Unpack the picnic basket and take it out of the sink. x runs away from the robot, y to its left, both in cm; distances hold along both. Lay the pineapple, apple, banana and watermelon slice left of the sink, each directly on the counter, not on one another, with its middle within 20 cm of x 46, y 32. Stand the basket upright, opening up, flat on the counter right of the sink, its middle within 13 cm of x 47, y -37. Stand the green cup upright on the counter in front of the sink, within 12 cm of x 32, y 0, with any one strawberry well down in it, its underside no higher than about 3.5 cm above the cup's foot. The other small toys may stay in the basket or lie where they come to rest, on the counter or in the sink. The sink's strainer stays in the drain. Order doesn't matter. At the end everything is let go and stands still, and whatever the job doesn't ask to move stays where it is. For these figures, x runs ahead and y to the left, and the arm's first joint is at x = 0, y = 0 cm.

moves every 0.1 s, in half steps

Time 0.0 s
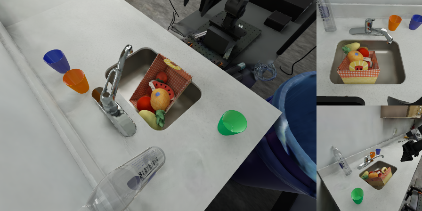C563 R527573374443566451435500576073

R506510479502496498463
R514520457503494494463
R519532436505492490477
R520544426509492487500
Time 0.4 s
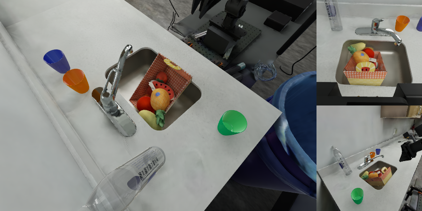C563 R530575367447568449431501572034

R520548424509494487506
R520546424509494487500
R520542424509494487500
R522544424509494487500
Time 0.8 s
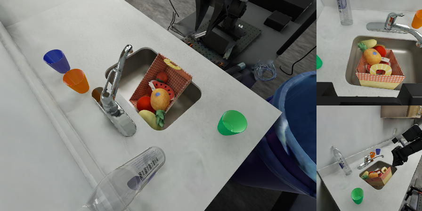C563 R534581353455573448426503568036

R516536446507498491500
R518538448507496491500
R517536440507496489500
R522542426509492487500
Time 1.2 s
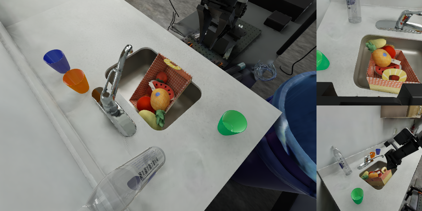C563 R537584343460576448424504564036

R520540446509494489500
R524544448511494487500
R529542441511492487500
R534546425511490485500
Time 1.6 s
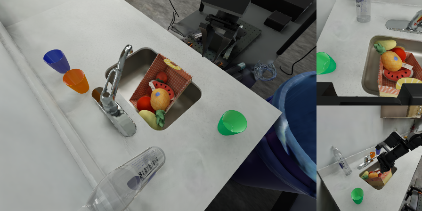C563 R539588333466579449421506561036

R530546449511492487500
R530546449511492485500
R533544443513490483500
R538546427511486483500
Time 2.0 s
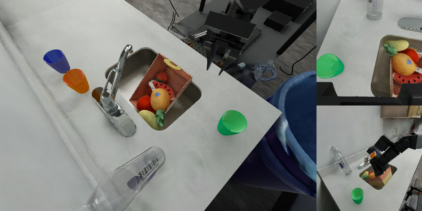C563 R543591323472582450419508558036

R536546447511488485500
R536548451513488485500
R534542451513490485500
R531542445509490485500
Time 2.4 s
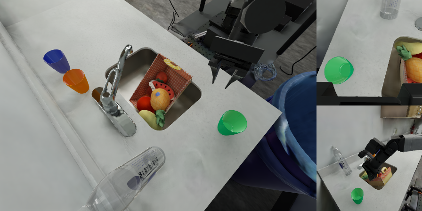C563 R547595313480585451416510553036

R534544455509490485500
R530542469511492487500
R524540476511494489500
R522538478509494489500
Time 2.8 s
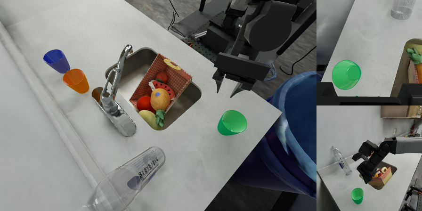C563 R550597307485586452414513550036

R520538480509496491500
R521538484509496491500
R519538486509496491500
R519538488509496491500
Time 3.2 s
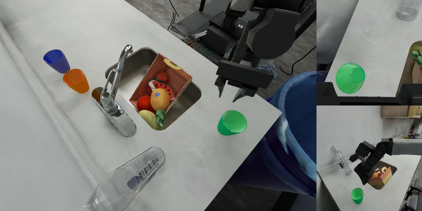C563 R551597304487587452414514548036

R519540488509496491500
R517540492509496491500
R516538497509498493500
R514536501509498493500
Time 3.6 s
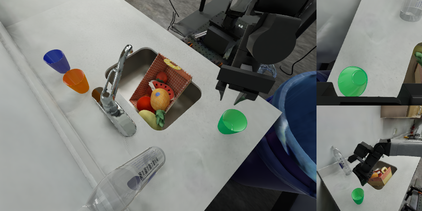C563 R552598302489587452413515547036

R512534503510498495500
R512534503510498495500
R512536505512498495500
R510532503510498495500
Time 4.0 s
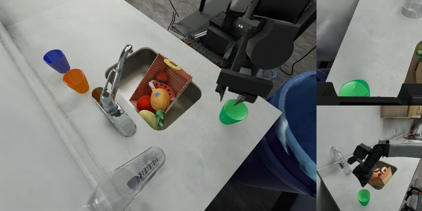C563 R553601303490589455413515547036

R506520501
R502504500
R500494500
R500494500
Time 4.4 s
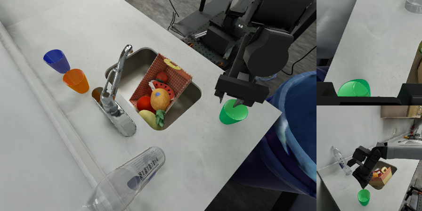C563 R554603303492589456413515547036

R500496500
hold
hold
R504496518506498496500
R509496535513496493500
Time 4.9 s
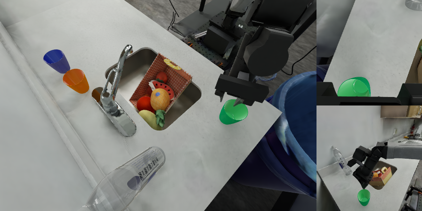C563 R555603305493591459413515547036

R509512535517496491500
R506528526517494491500
R503546506511494493500
R500556496510494495500
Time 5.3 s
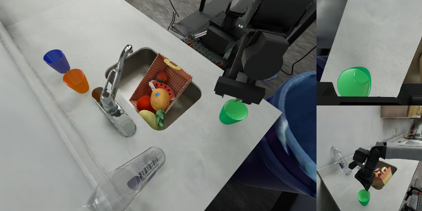C563 R557605309499594467413516547036

R495552492506496499500
R493540489
R493530489
R494530495
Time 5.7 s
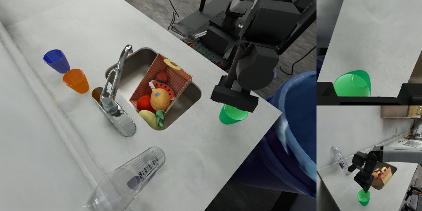C563 R557609307499594467413516547036

R494536497
R494540499
R494546501506498499500
R496544502506498499500
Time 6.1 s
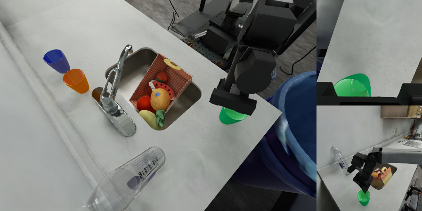C563 R556611305499594466413516547036

R496536504506498499500
R497530508506498499500
R497530508506498499500
R499530508506498499500
R497530508508498499500
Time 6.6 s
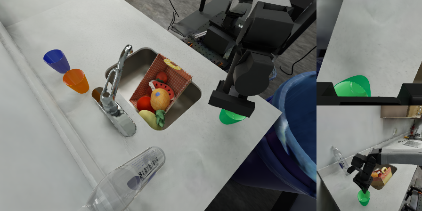C563 R556613305499594466413516547036

R499524510508498499500
R499516506
R498502504
R498496504
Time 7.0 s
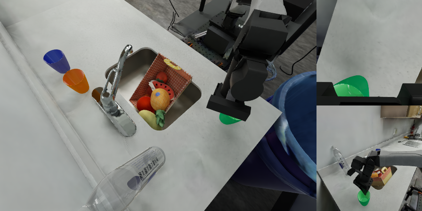C563 R556616306500595468413515547036

R498496502
R500496500
R500496500
R498496498
R498496498
R498496498
R498496498
R498496498
R500496498
R500496498
R500496498
R498496498
R498496498
R500496498
R500496498
R500496498
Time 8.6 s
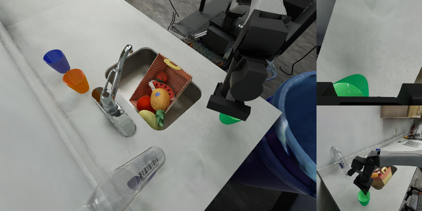C563 R557616306500595469413515547036

R500496498498500500478
R500496498498500500478
R500496498498500500491
R500496498498500500508
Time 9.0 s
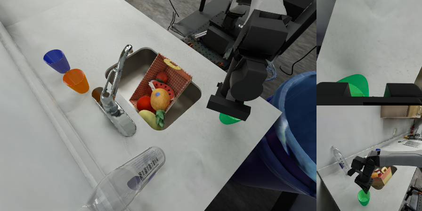C563 R557616306500595469413515547016

hold
hold
hold
hold
hold
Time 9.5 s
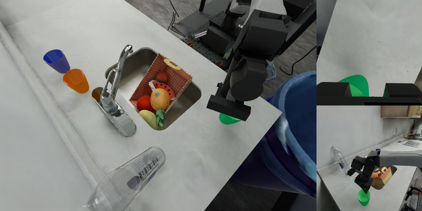C563 R556616306500595469413515546015

R500498502500500500485
R500498502500500500485
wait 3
R500482504498500500497
R502468504494500503497
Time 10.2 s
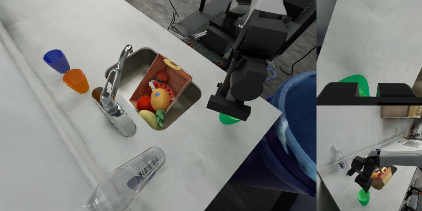C563 R556616306500595469413515546003

R502442504490500503497
R500418502486500505497
R500414502484500505497
R500422502486500505497
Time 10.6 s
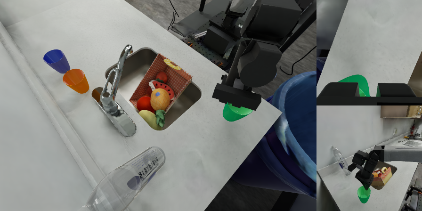C563 R557606306498593463412516545003

R500448502492500503497
R500474504
R500488500
R500486498
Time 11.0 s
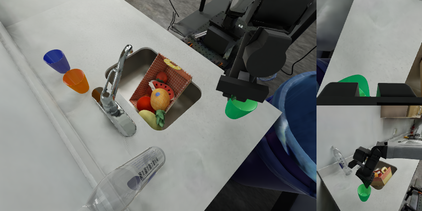C563 R557603307497592461412516545003

R500488498
R498488498
R498488496
R498488496
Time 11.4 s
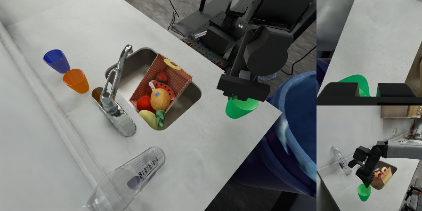C563 R557602307497592461412516545003

R500494496
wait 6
R500504500
R500504500
R500504500
R500504500
R500504500
R500504500
R500504500
R500504500
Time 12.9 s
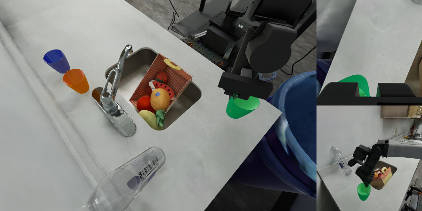C563 R557601306497592460412517545003

R500504500
R500504500
R492504523500508500497
R486506547502516498497
R483502578504524498497
R471484589500532498497
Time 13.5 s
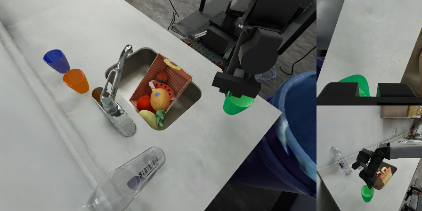C563 R556605313496593464415516550003

R465470589496536500497
R466470591496538500497
R470480591498538498497
R472490593500540498497
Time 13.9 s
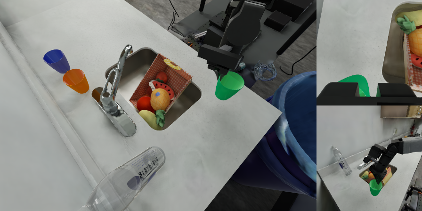C563 R551602327490593464425516564003

R480494566500530498497
R482494568500530498497
R480494574498530498497
R476496592500536498497
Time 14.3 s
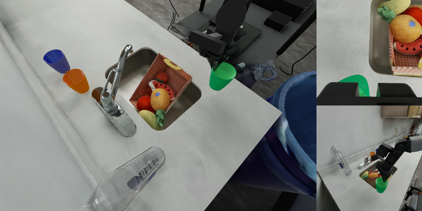C563 R548602338486594468435516574003

R480492566498528500497
R480492566498528500497
R482498574498530500497
R480500592500534498497
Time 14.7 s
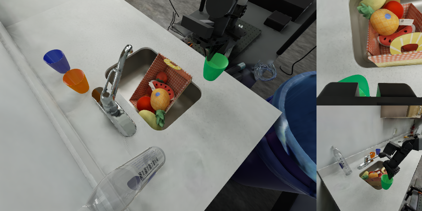C563 R545602349482594471446516583003

R483498566498528500497
R483498564498528500497
R484502574500528498497
R480504592502534496497
